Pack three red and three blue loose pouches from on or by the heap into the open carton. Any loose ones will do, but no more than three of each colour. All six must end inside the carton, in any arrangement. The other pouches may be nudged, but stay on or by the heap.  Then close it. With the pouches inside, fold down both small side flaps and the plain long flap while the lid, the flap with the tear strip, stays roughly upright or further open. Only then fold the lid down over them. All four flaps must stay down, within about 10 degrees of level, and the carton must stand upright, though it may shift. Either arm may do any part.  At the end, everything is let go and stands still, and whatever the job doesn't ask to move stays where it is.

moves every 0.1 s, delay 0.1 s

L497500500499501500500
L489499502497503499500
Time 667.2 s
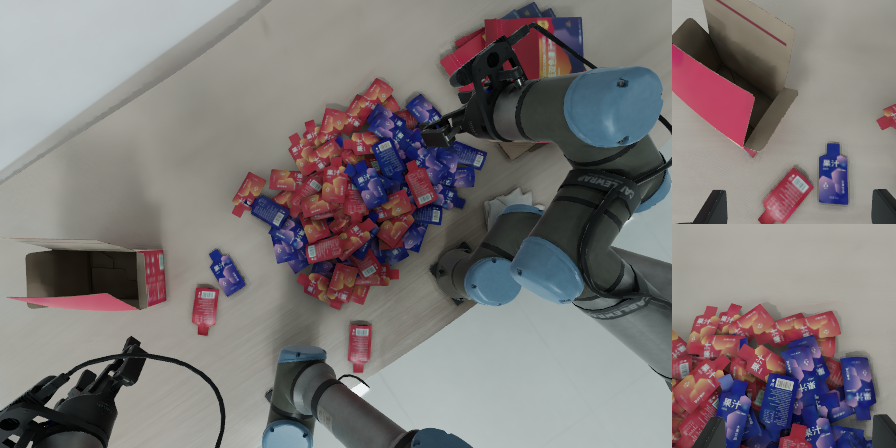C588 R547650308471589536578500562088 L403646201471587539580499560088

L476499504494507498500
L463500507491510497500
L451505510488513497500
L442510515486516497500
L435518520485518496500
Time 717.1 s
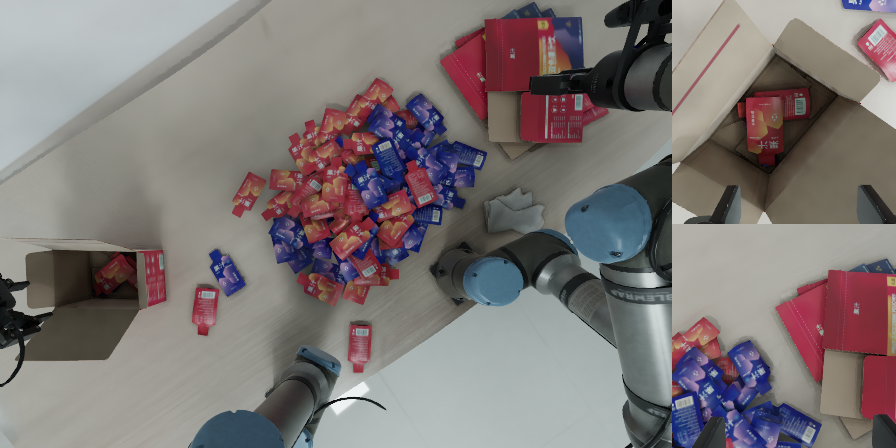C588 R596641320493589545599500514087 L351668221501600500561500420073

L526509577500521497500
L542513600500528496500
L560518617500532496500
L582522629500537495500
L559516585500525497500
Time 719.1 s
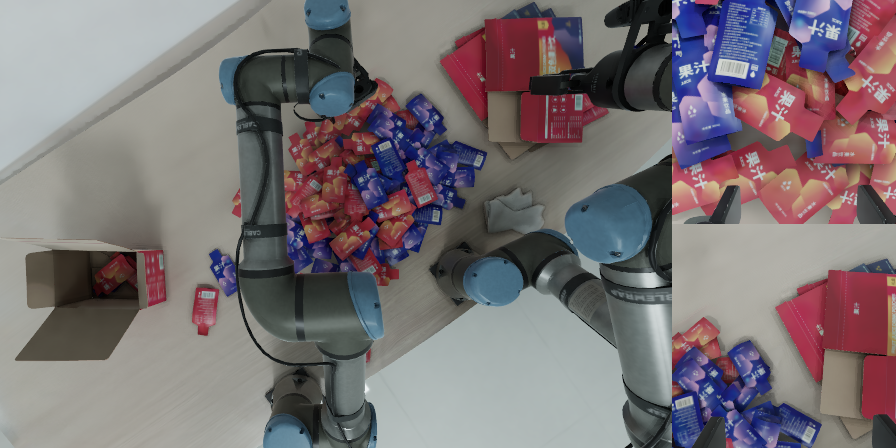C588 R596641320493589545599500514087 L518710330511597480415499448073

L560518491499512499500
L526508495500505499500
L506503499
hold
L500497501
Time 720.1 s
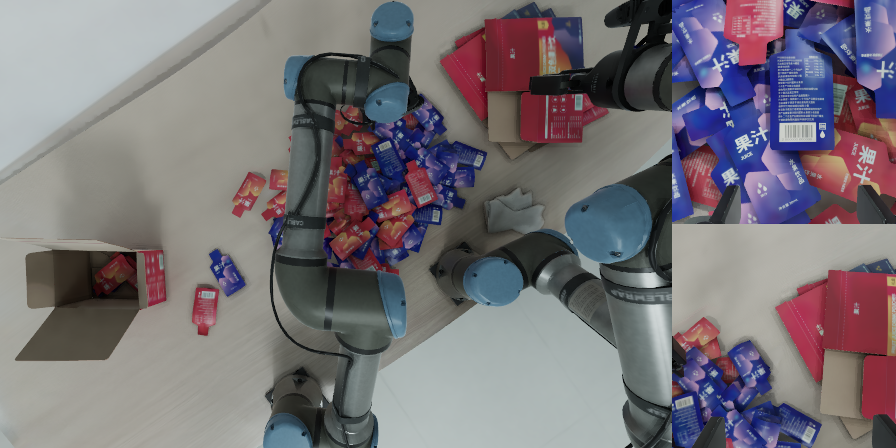C588 R596641320493589545599500514087 L533715328510597478410500457073

hold
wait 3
L501501500
L502503500502500501500
L504506498504500502500
L505509495505500504500
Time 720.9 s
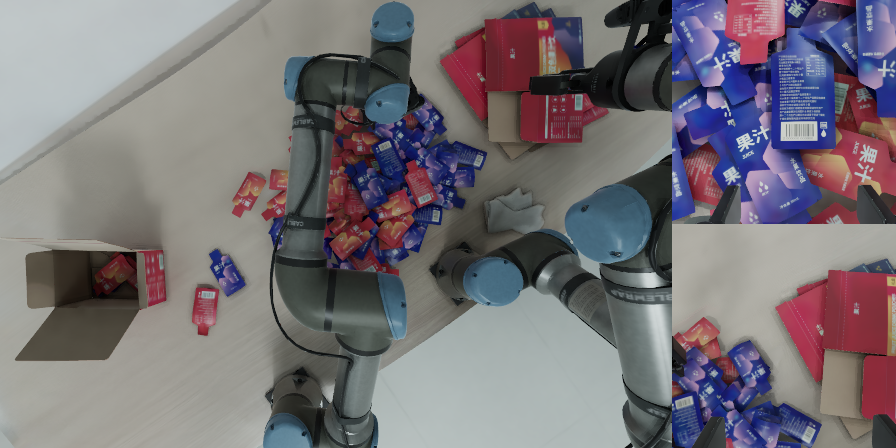C588 R596641320493589545599500514087 L533716328510598480410500457073

L506510491507500504500
L506513487508500504500
L506514481509500504500
L505514478508500504500
L504513475508500504500
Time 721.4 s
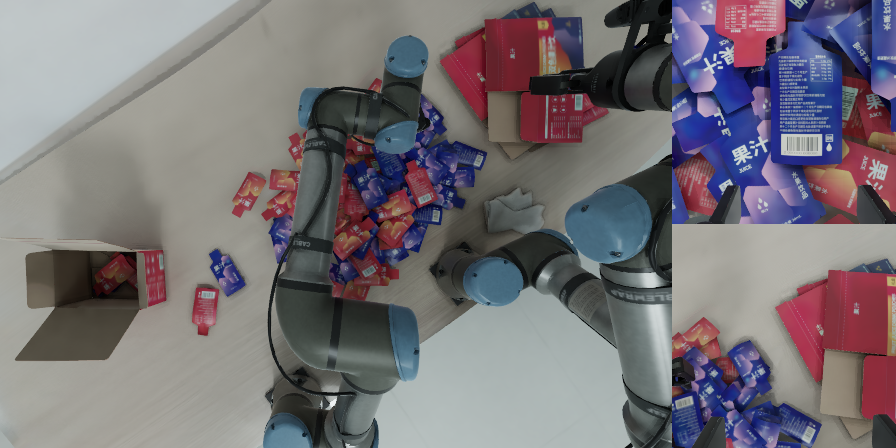C588 R596641320493589545599500514087 L536722321503600492410500457073

L503512476507500503500
L502509479506500503500
L501506487503500502500
L500502494
hold
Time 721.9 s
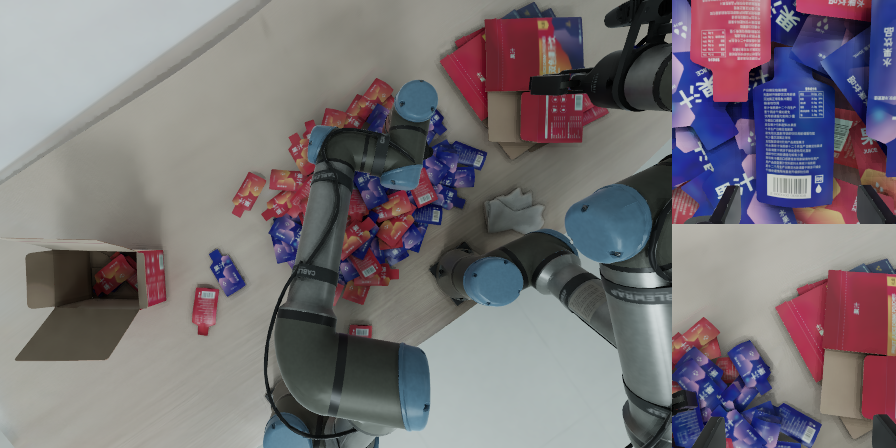C588 R596641320493589545599500514087 L537725314500600500410500457073

hold
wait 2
L501505498500500500510
L502510496500500501510
L503513495500500501509
L503513495
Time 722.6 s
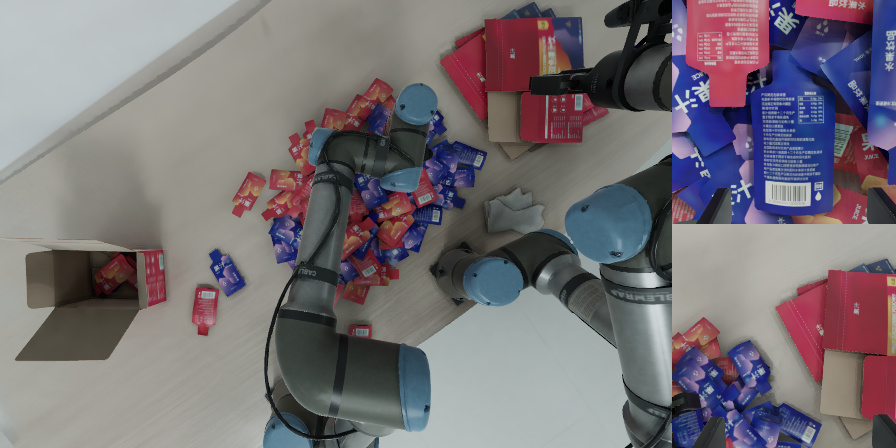C588 R596641320493589545599500514087 L537728313499600500410499457083

L503514495499500501500
L503515495
L503516496499500502500
L502516496
L501517497
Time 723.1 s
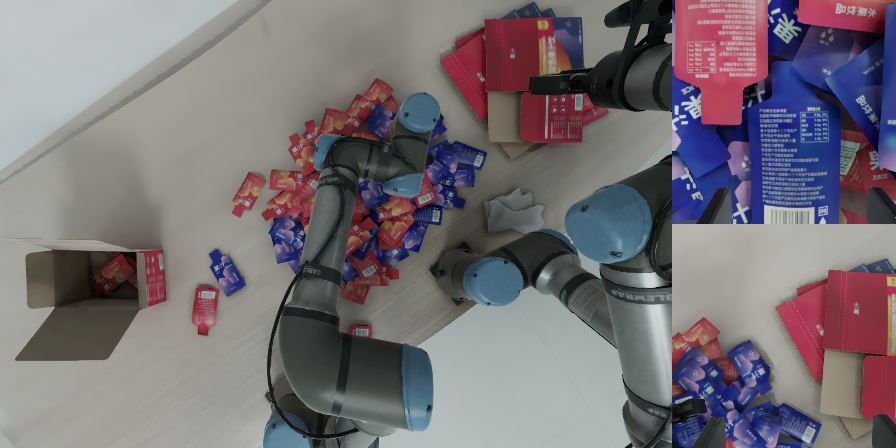C588 R596641320493589545599500514087 L539733311497600499410497457083

L501517498
L500517499
L500516499
L500514499
L500513500
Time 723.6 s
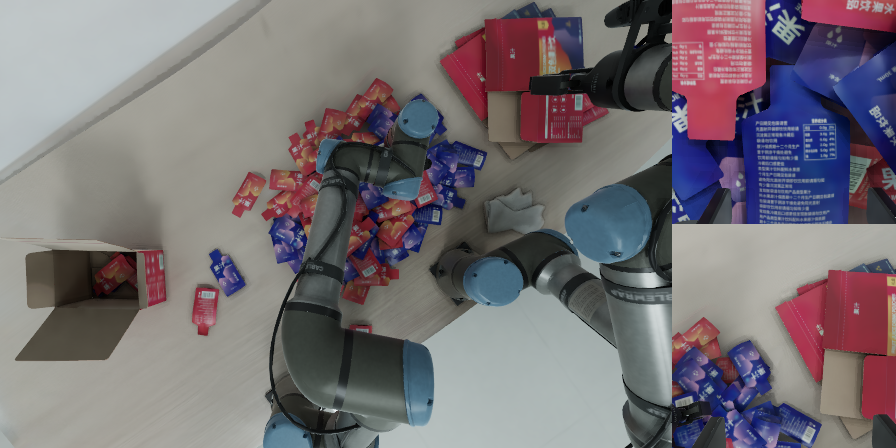C588 R596641320493589545599500514087 L539739310497600499410497457083

L500510500
L500508500
L499506500499500500495
L500505500499500500495
L500504500499500500490
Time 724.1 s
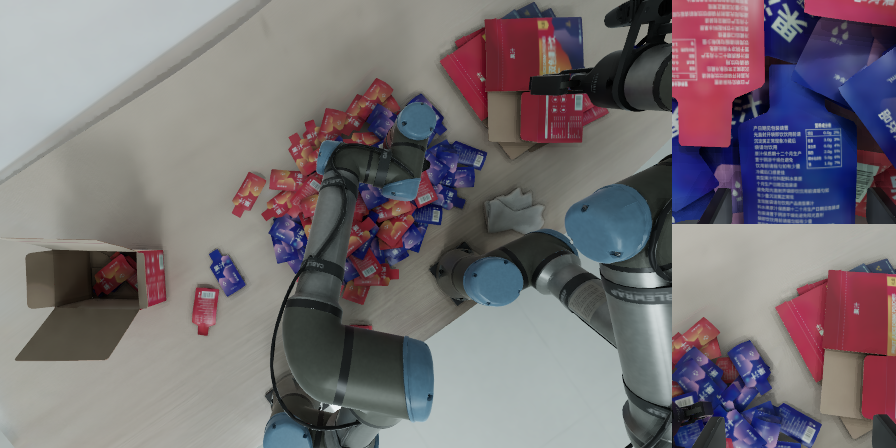C588 R596641320493589545599500514087 L539742310497600498410496457078

L500503500500500500495
L500502500500500500490
L500502500500500500495
L500500500500500500490
L500499500500500500494
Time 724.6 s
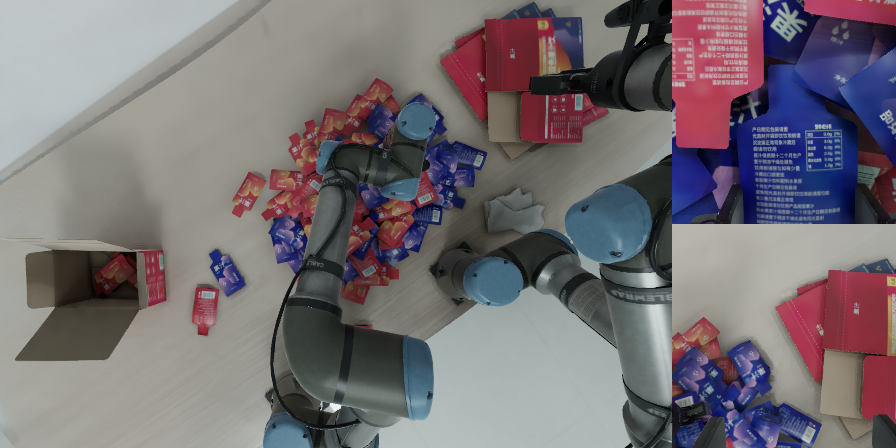C588 R596641320493589545599500514087 L539742310497600498410496457068

L500499500500500500490
L500498500500500500491
L500497500500500500486
L500496500500500500487
L498495505500500500477
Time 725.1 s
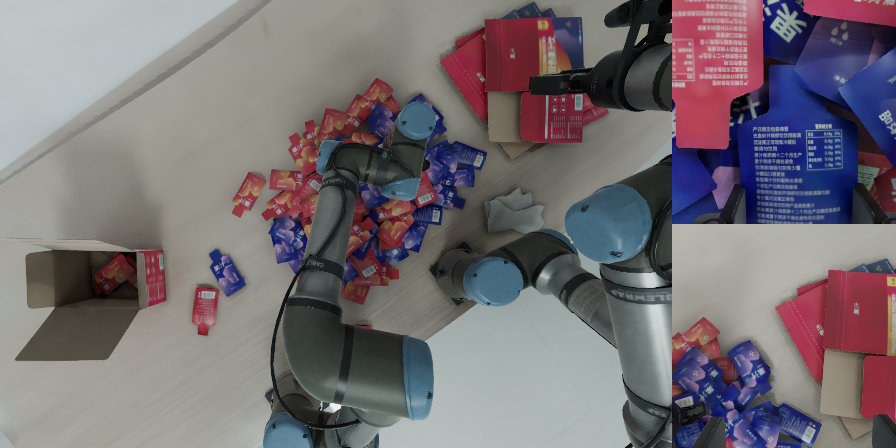C588 R596641320493589545599500514087 L539742310497600498410496457065

L496494510500500500477
L494494514500500500462
L493497513500500500462
L495493510500500500462
L496489506
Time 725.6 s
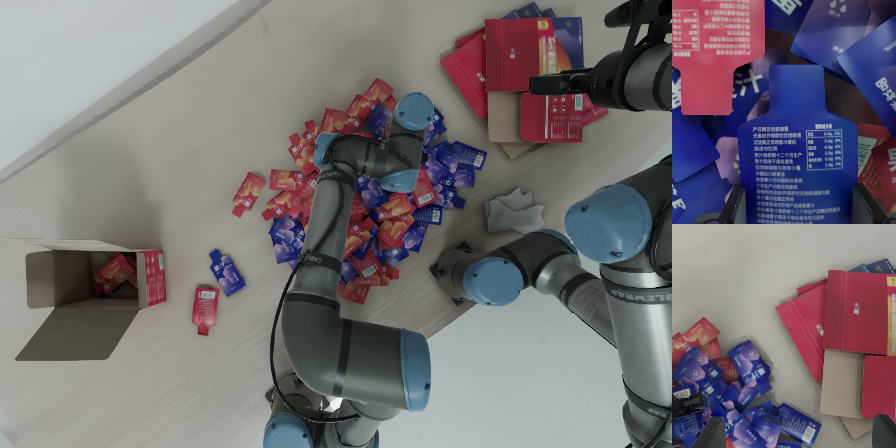C588 R596641320493589545599500514087 L536739315497600498410496457065

L498486503
L499485501
L500482501
L500481501
L500481501
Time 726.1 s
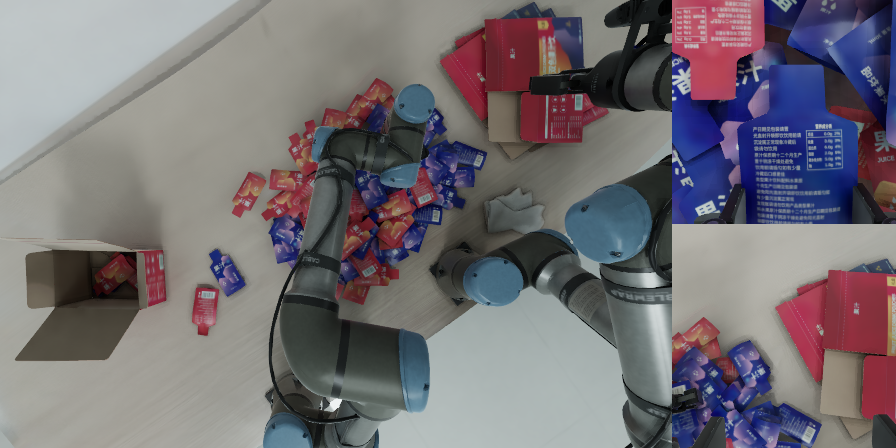C588 R596641320493589545599500514087 L536734315497600498410496457065

L500481501
L500482500
L500482500
L500487500
L500492501
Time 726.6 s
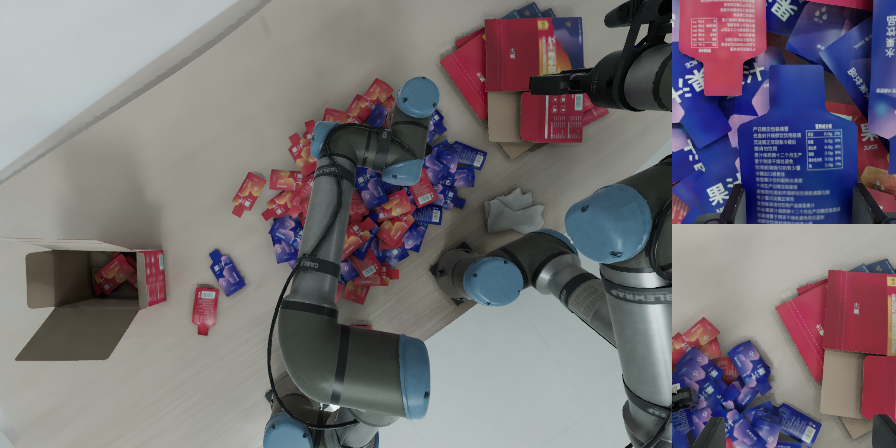C588 R596641320493589545599500514087 L536727315497600498410496457065

L500497501
L500497501
hold
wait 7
L493498501500499500490
L475492504500495500490
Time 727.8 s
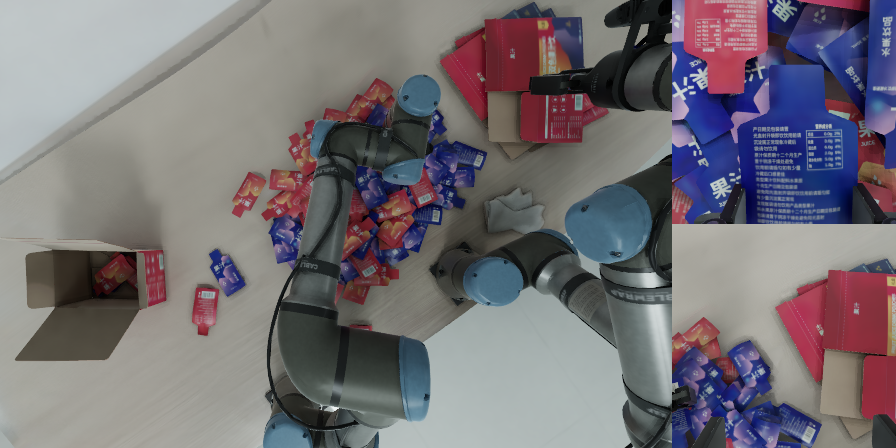C588 R596641320493589545599500514087 L536726316497600498410496457065

L447483507500489500490
L417474507500482500490
L391466504500477500490
L370460497501473500490
L355455486501469500490
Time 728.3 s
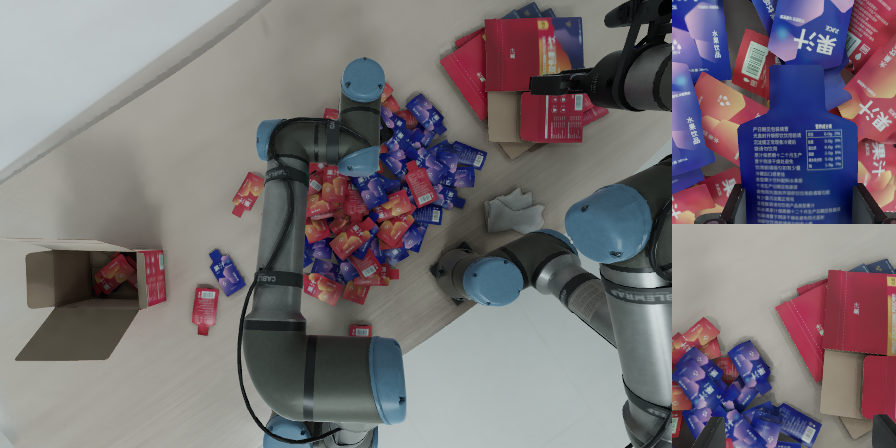C588 R596641320493589545599500514087 L497713318497600498425497434065

L403471486500479500490
L398469476500477499490
L383464462500472499490
L396468465500475499490
L400467455500474500490
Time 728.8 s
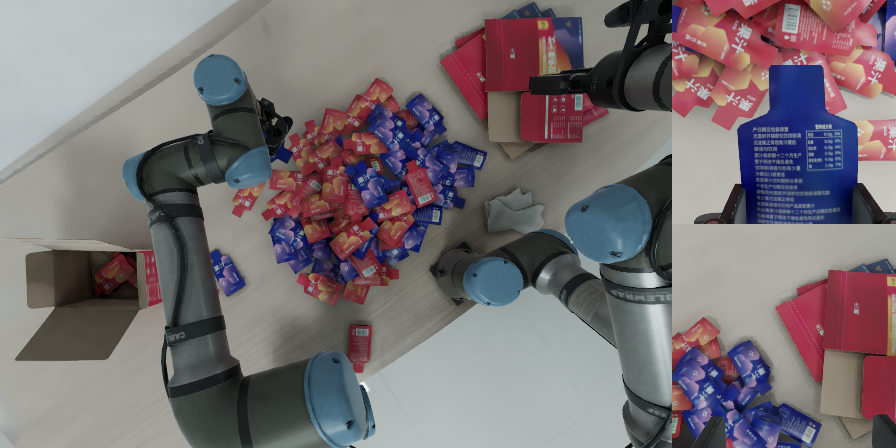C588 R596641320493589545599500514087 L443696305499600498459498409065

L392465439500471500490
L403469444501474500490
L414471437501474500490
L414469423500471500490
L423472430500474500490
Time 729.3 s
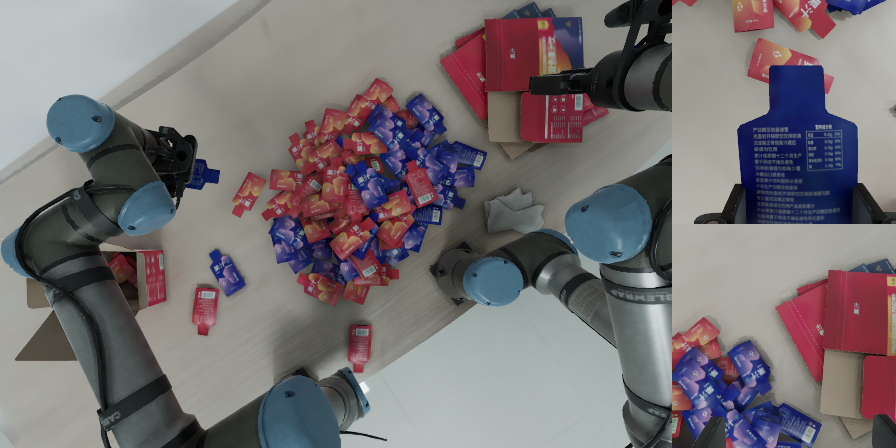C588 R596641320493589545599500514087 L402682278500600499500499400065

L436475429500476500490
L440475420500474500490
L427467392501466500490
L445472401501469500490
L459478413501473500490
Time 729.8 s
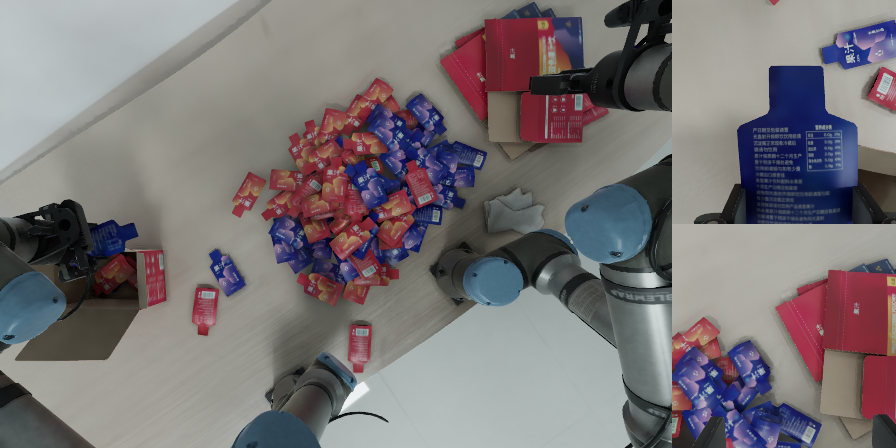C588 R596641320493589545599500514087 L373669239500600500542500409065

L472482428500478499490
L482488446500484499490
L490493468500490499490
L496498487500496500490
L500501497
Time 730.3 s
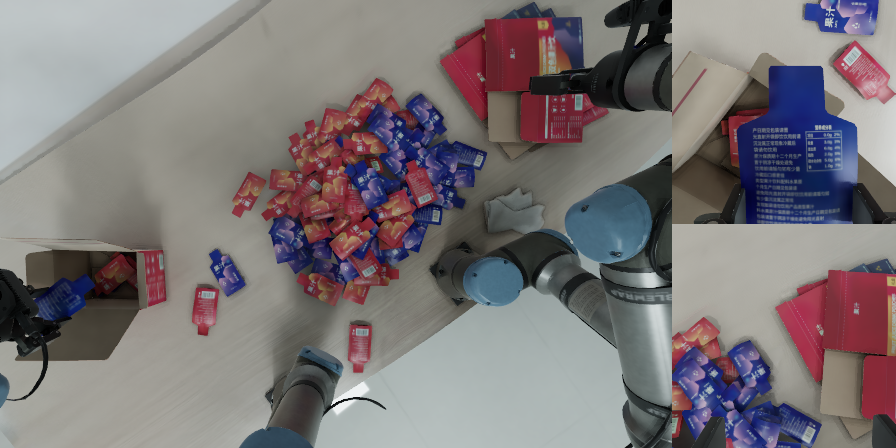C588 R596641320493589545599500514087 L364663217500600500562500422065

hold
hold
hold
hold
L496509502
L486529507
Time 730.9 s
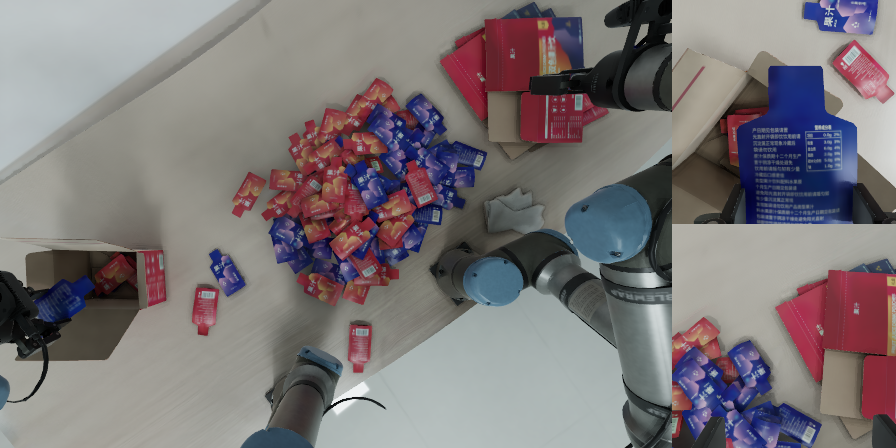C588 R596641320493589545599500514087 L364663217500600500562500422065

L473559512
L465588516
L466607516
L472616513
L481614508
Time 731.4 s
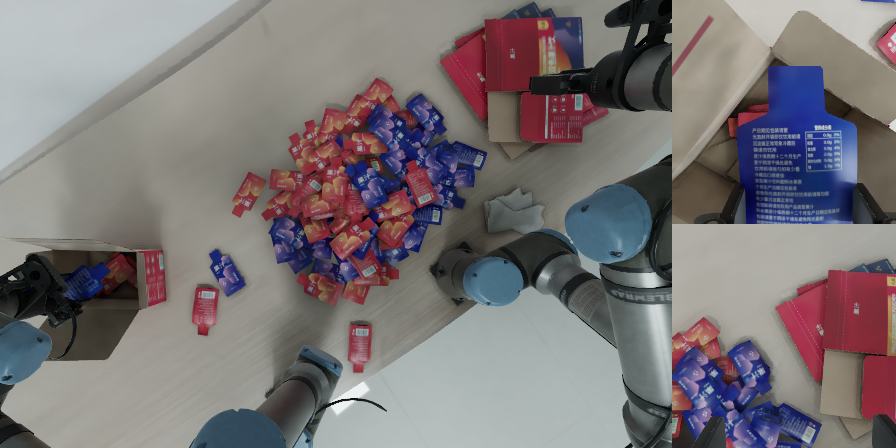C588 R596641320493589545599500514087 L351701223500600500562500422065

L490603504
L498582501
L501554500
L501525499
L500507500
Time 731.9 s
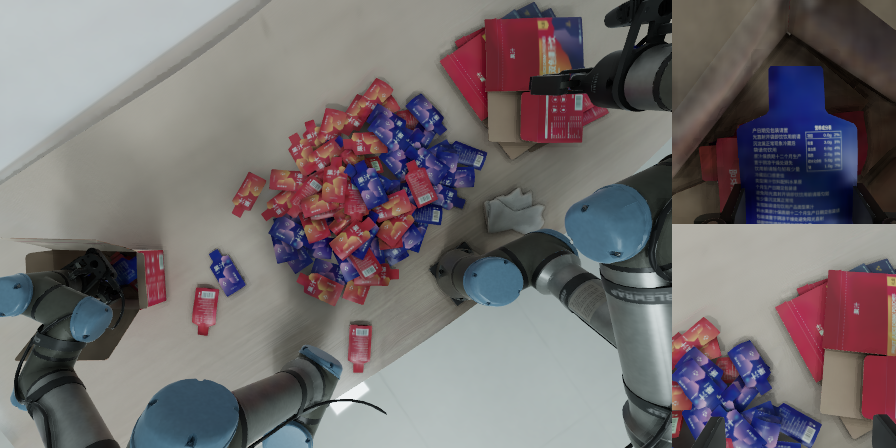C588 R596641320493589545599500514087 L348733224500600500562500422065

hold
hold
hold
L500501500500500500514
L500500500500500500511
L500500500500500500511
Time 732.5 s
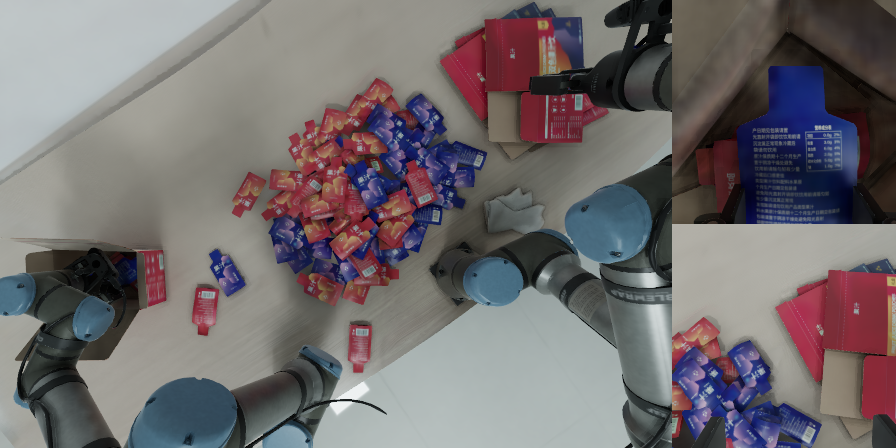C588 R596641320493589545599500514087 L348733224500600500562500422071

L501500500500500500505
hold
hold
hold
L499488500
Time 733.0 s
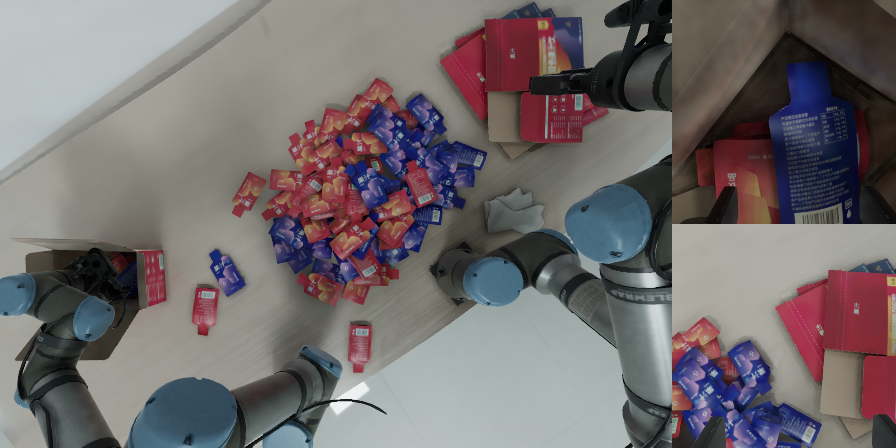C588 R596641320493589545599500514087 L349734224500600500562500422077

L499459500
L501422499
L507397497
L513399494
L513426494
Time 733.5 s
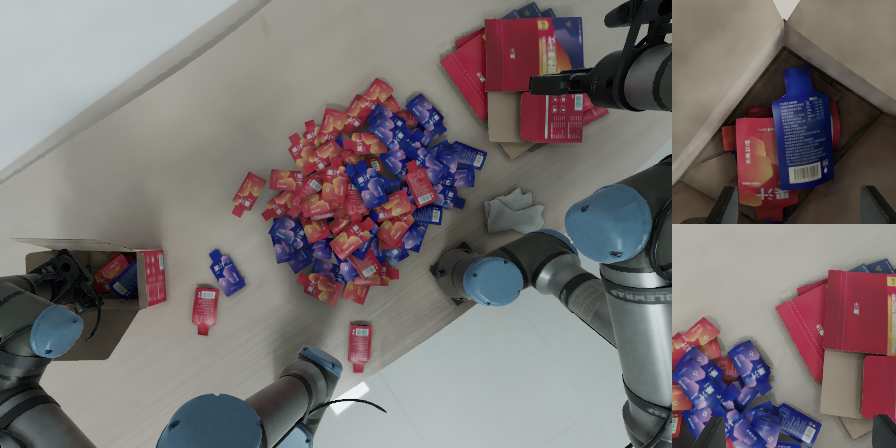C588 R596641320493589545599500514087 L351702223500600500562500422077

L508464496
L502490499
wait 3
L503497493500498500500
L513491475501494499500
L529485451503489498500
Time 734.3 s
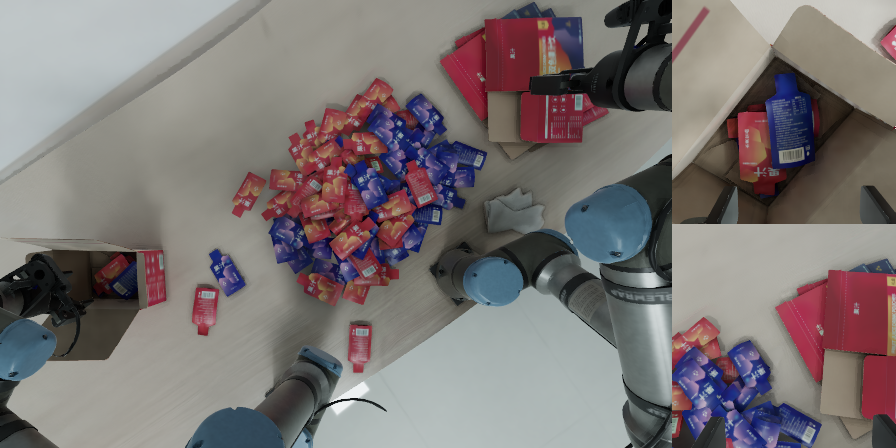C588 R596641320493589545599500514087 L354692219500600500564500423077

L545483432504484497500
L558486425505481497500
L567493427505480496500
L570501437506480497500
L565508450505482497500
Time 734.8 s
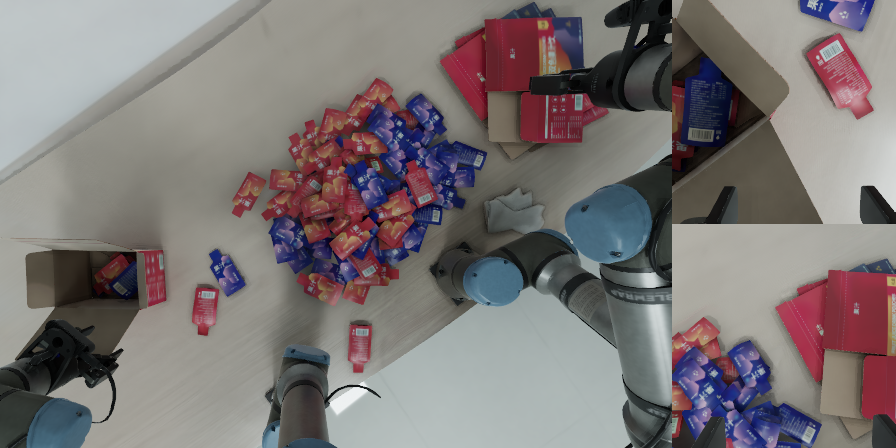C588 R596641320493589545599500514087 L380687188504600508583501444077

L553511465504485498500
L534509480503490499500
L516505492502495500500
L504502499
hold
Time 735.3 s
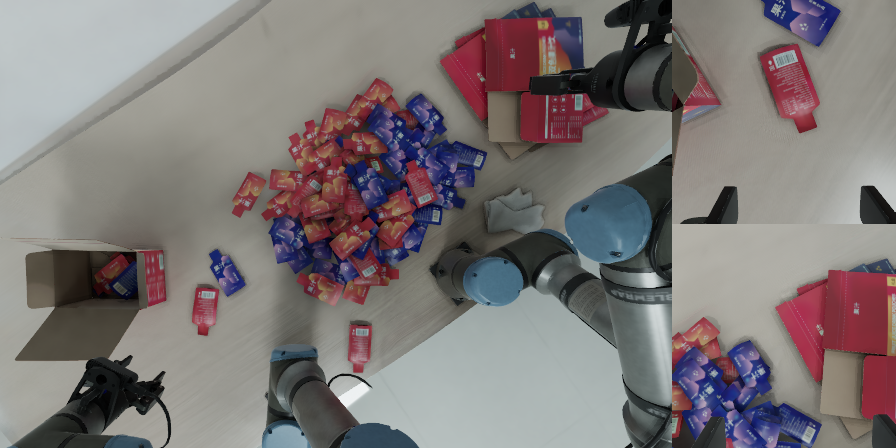C588 R596641320493589545599500514087 L394690179504599513590502457077

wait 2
L501510499501497499500
L504533496503489498500
L510560493505480497500
L516575493507474497500
L519571495507475497500
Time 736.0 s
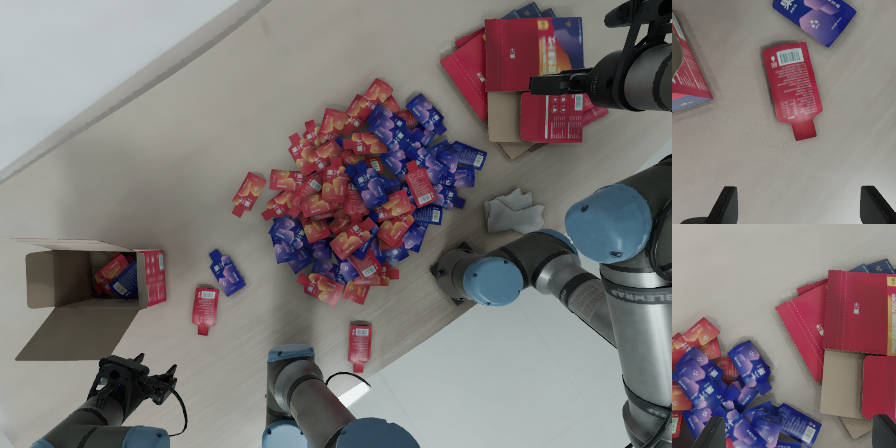C588 R596641320493589545599500514087 L397708177504598519597501476077

L516550497505481497500
L508524499503491498500
L502506499
hold
hold
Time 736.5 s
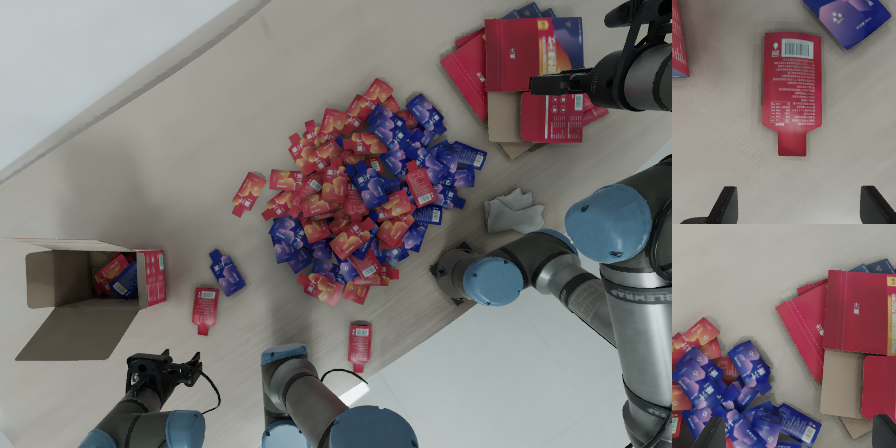C588 R596641320493589545599500514087 L401720176503597524600499492077

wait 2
L500504503498501500500
L500515512492502499500
L499529523486504500500
L500538533482505501500
L500536535483505504500
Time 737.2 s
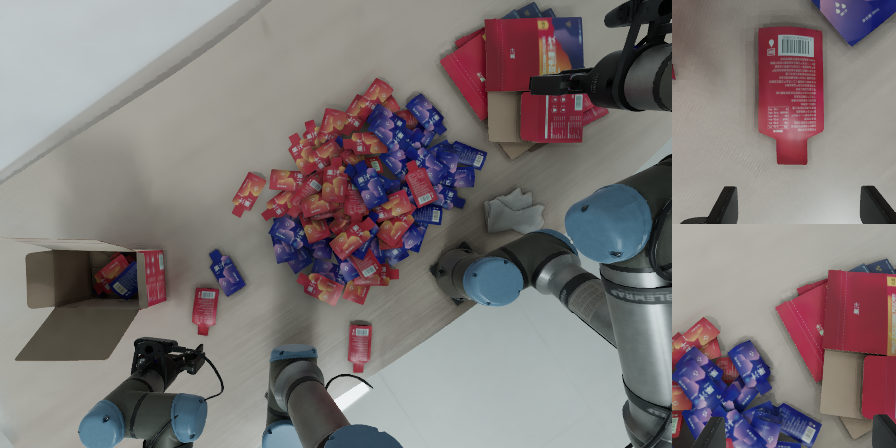C588 R596641320493589545599500514087 L401729183503599511599498488077

L502526527488504504500
L501512514495502502500
L500503504
hold
hold
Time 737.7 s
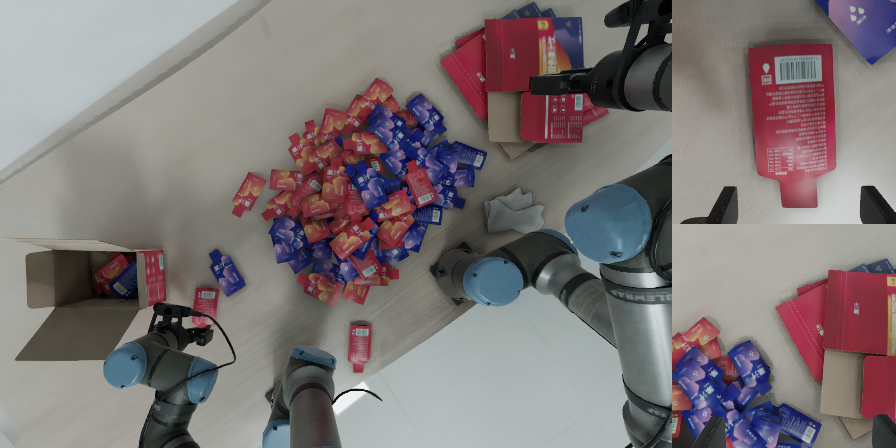C588 R596641320493589545599500514087 L402736190501600500599499484077

hold
L500503504500499501505
L501507508500498501505
L502509512499498500505
L503510512
L502509512500499500500
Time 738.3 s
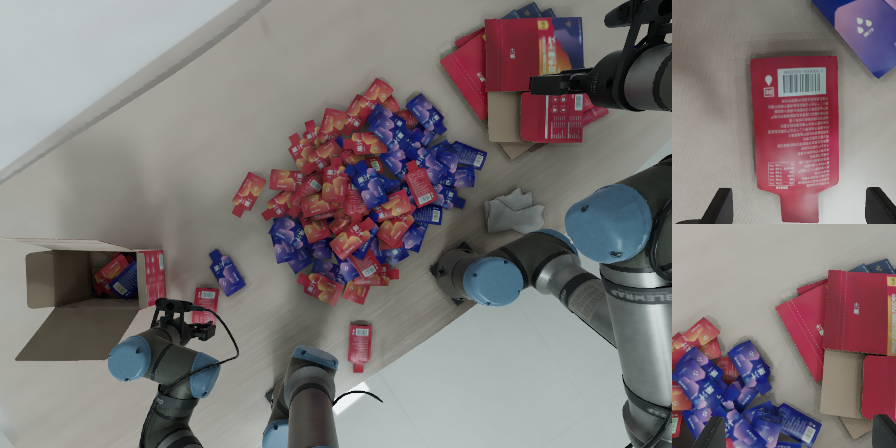C588 R596641320493589545599500514087 L402738194501600500599499487082

L502509512
L503510511500498500500
L503511511
L502512508
L501513507
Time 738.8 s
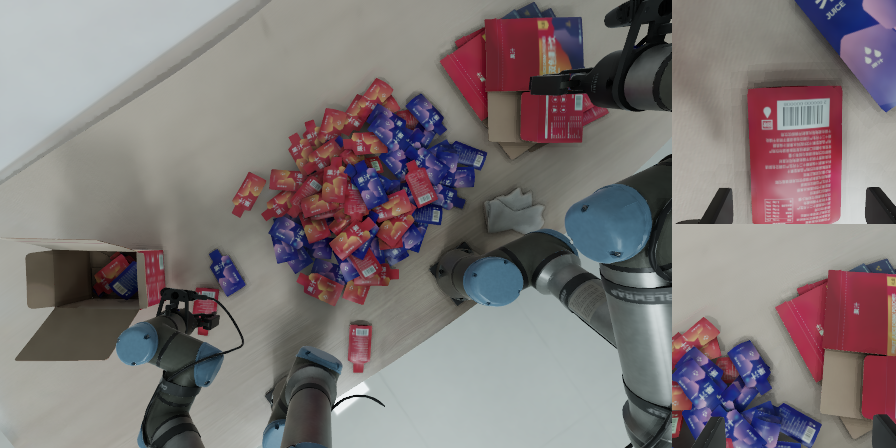C588 R596641320493589545599500514087 L403743198500600500599500489082

L501514503
L501514501
L501510500
L501508500
L501508500
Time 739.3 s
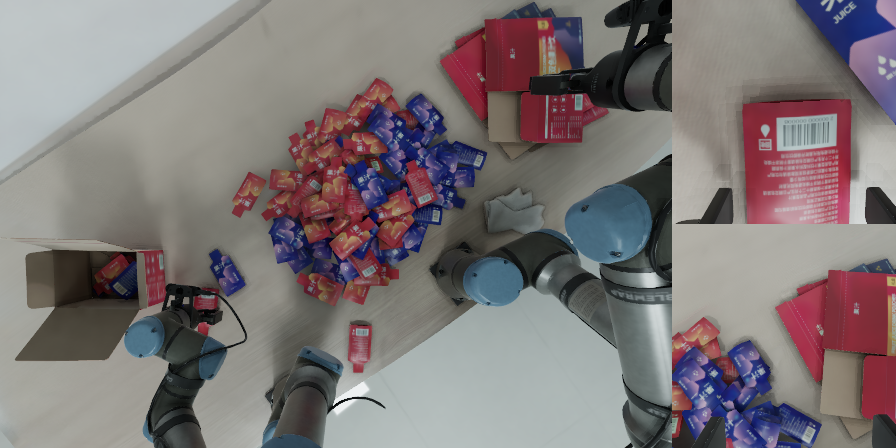C588 R596641320493589545599500514087 L403748199500600500599500489082

L501507499
L501506499
L500503500500499500495
L500503500500499500495
L500502500500499500490
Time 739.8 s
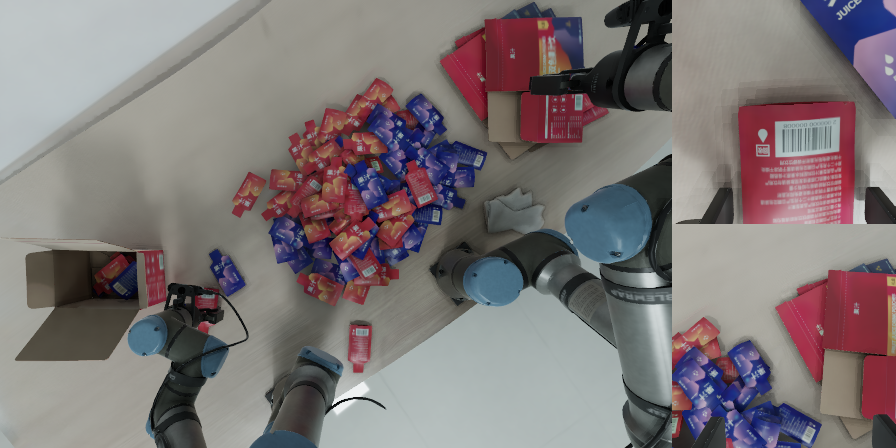C588 R596641320493589545599500514087 L403750199500600500599500489077

L500501500500500500495
L501500499500500500490
L501500499500500500495
L501499499500500500490
L500499500500500500495
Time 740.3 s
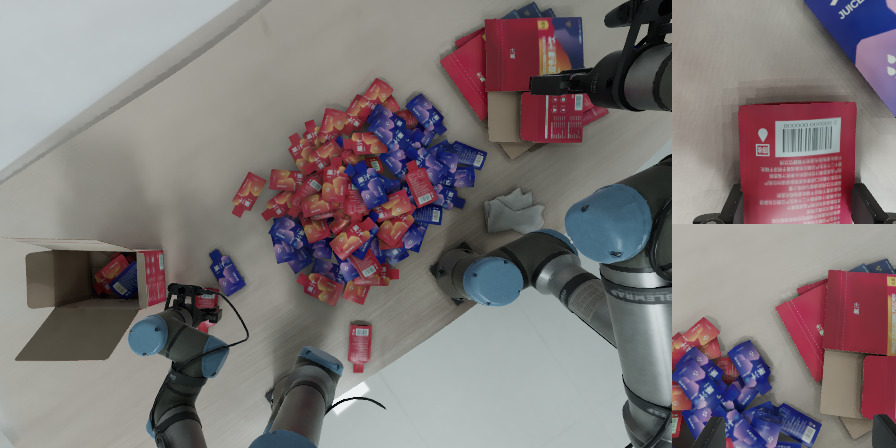C588 R596641320493589545599500514087 L403750199500600500599500490066

L500498500500500500490
L500498500500500500492
L500496500500500500488
L500496500500500500488
L499491501500500500478
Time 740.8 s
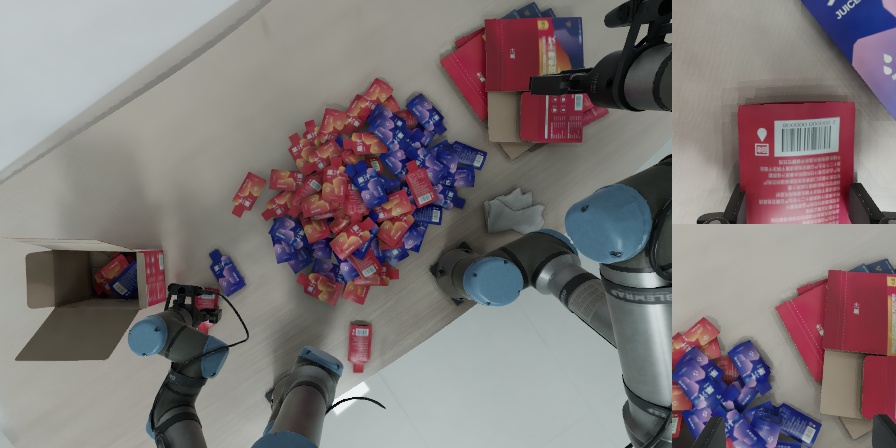C588 R596641320493589545599500514087 L403749199500600500599500490063

L499487501500500500478
L499483501500500500462
L500483500500500500462
L500489500500500500462
L499494500
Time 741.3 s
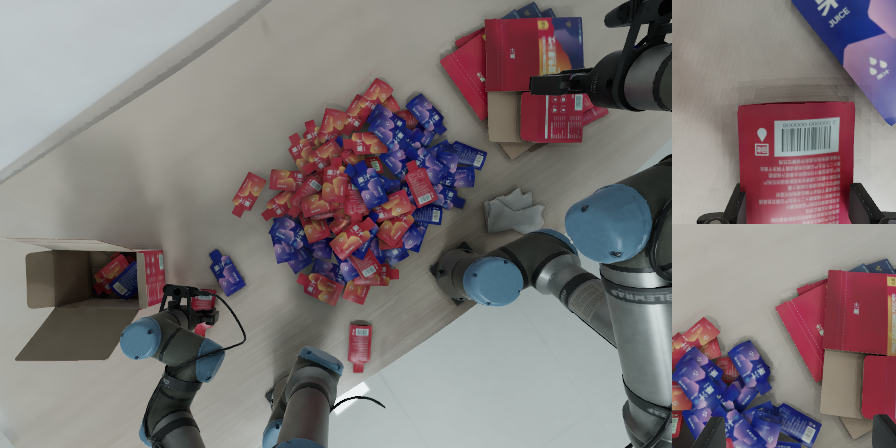C588 R596641320493589545599500514087 L403743199501600500599499490063

hold
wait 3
L498496500
L494485500502500500490
L489468498503499500490
L485450496505499501490
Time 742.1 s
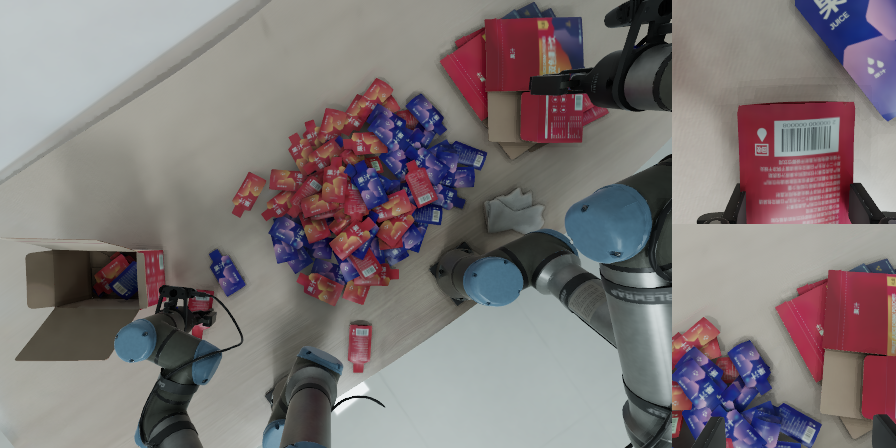C588 R596641320493589545599500514087 L401738199501600501599499490063

L486436493505498501490
L489425490506498501490
L496418487506498501490
L503416484506498501490
L512419483506498501490
